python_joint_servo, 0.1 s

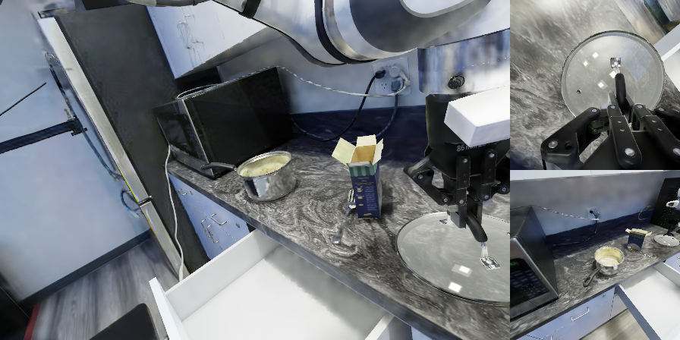R joints -20 26 -6 -98 4 125 -76, 601 -282 108, -1 0 -100, -73 68 1, 14. Camera 270 -377 356, 46 81 -36, 77 -57 -30
arm.servo_j([-0.357, 0.458, -0.097, -1.713, 0.064, 2.174, -1.322])
arm.gripper.move(0.014)

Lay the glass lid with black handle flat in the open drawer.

arm.servo_j([-0.357, 0.464, -0.098, -1.701, 0.064, 2.175, -1.320])
arm.gripper.move(0.000)
